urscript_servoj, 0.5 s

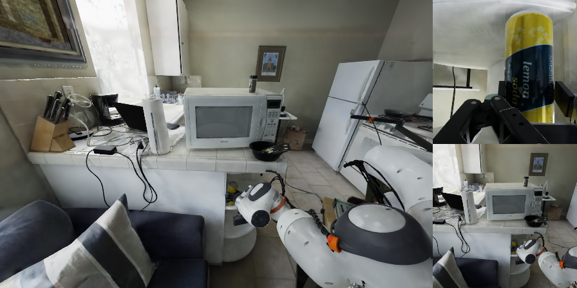R joints -101 -95 121 -130 -17 190 126, 580 -77 -227, 60 -67 -43, 74 67 -1, 56. Camera 322 585 403, 45 -79 -41, -87 -50 1
servoj([-1.7663, -1.6553, 2.1141, -2.2672, -0.2950, 3.3149, 2.2063])
rq_move(90)

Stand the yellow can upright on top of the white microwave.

servoj([-1.7443, -1.5991, 2.1129, -2.3150, -0.3038, 3.3021, 2.1910])
rq_move(207)
